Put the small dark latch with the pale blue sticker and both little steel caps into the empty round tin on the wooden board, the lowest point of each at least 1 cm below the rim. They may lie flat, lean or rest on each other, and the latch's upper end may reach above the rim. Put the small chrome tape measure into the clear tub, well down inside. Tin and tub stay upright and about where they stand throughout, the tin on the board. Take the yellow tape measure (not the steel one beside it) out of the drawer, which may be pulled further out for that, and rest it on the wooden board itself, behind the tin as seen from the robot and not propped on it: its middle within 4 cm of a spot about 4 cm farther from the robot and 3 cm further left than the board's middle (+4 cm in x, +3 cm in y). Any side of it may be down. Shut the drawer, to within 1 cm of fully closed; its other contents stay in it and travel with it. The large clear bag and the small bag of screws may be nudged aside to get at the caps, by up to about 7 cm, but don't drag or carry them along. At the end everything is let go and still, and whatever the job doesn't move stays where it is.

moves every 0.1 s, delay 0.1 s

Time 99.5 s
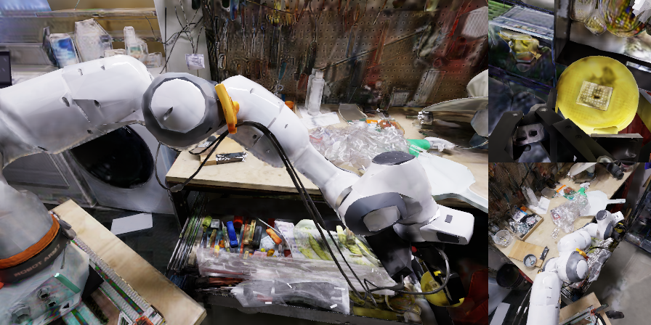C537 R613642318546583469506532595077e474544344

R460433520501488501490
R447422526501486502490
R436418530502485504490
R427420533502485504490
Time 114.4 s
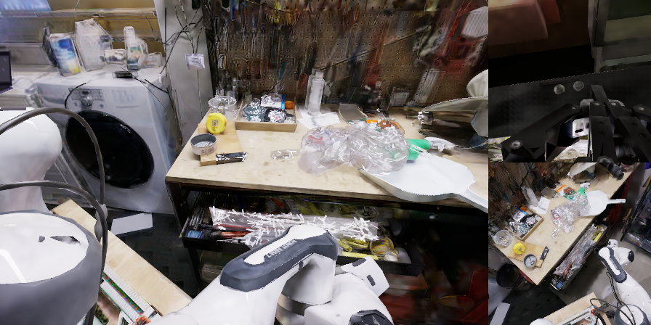C537 R558661351513569571404489528000e458555265

R507500558497499502500
R507500550497499502500
R506501538497499502500
R506502528497499502500
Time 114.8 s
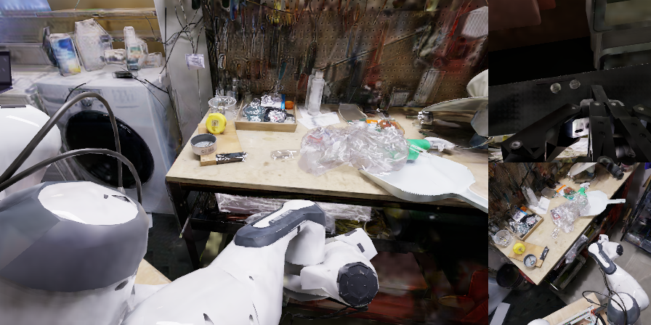C537 R559660366512569571404489527000e464555272

R506503521497499502500e517488526
R506503518497499501500e516487525
R507503518496498501500
R500500500500500500500
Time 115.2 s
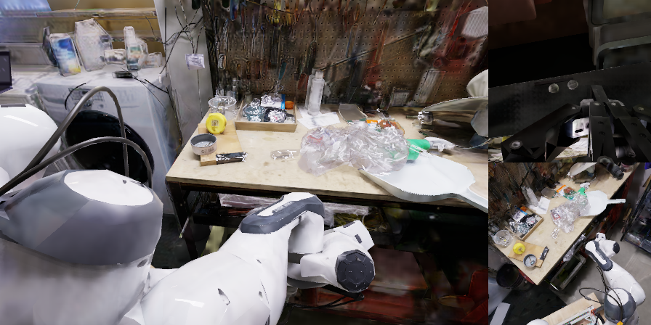C537 R559660370512568572405487528000e466555275

hold
hold
hold
hold
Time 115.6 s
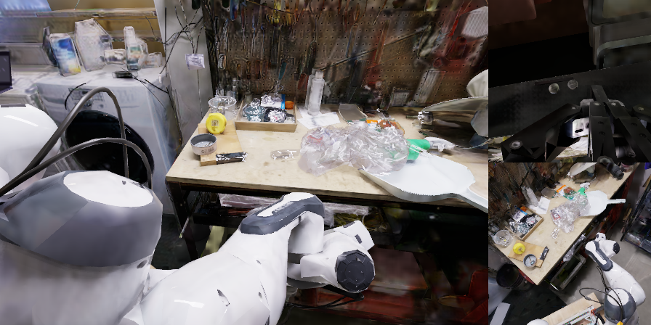C537 R559660370512568572405487528000e466555275

hold
hold
R498500489
R496499477
R493491460
